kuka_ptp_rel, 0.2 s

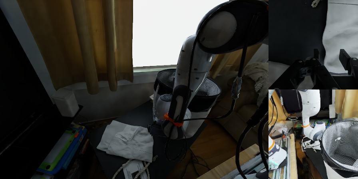R joints 14 55 -2 -132 -19 187 60, 406 106 111, -3 0 -100, 50 87 -1, 44. Camera 102 417 794, 74 -31 -60, -35 -94 6

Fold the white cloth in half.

PTP_REL {A1 -0.11, A2 2.39, A3 -0.02, A4 1.69, A5 0.34, A6 0.97, A7 0.06}
GRIP(44.0)
